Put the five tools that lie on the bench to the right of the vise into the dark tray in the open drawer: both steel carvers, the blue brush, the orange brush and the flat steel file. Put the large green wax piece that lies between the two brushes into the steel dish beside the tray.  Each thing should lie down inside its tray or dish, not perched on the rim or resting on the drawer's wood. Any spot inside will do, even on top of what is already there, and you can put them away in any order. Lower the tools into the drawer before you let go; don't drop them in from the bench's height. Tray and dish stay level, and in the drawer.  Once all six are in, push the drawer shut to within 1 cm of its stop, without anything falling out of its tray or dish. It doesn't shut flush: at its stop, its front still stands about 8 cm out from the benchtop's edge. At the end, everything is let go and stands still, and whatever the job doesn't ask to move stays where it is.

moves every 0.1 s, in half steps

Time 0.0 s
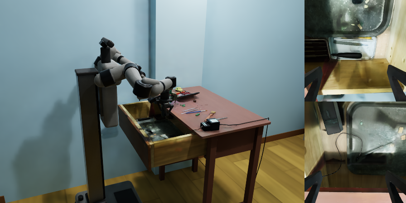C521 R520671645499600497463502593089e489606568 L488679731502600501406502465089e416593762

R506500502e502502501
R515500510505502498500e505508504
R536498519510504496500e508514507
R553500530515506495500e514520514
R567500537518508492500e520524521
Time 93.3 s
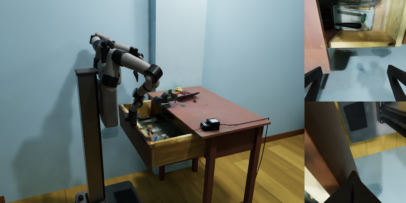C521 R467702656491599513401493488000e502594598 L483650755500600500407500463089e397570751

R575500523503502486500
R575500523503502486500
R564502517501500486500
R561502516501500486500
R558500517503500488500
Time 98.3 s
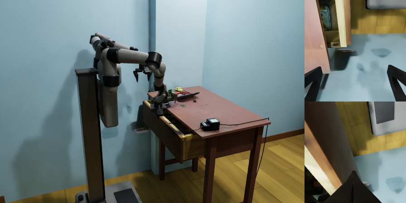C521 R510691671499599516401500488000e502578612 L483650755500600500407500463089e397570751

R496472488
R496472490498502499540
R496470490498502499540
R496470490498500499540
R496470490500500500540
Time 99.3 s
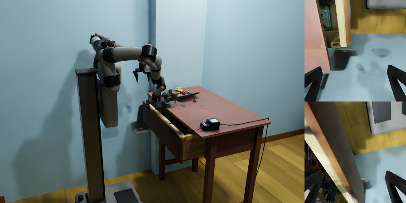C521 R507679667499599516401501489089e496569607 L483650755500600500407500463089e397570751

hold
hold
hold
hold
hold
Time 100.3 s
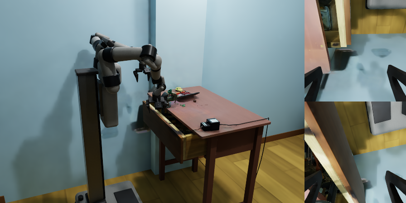C521 R507679667499599515401501489089e495569607 L483650755500600500407500463089e397570751

hold
hold
hold
hold
hold
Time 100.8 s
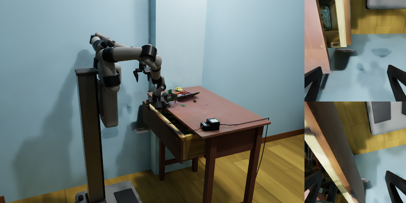C521 R507679667499599515401501489089e495569607 L483650755500600500407500463089e397570751

done
